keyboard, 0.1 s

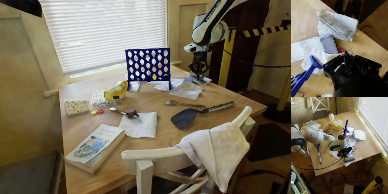R 295 402 922, 2 100 1, 84 -1 -54, 0. Camera 459, -3 48 87, 100 7 0

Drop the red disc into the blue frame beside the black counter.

-
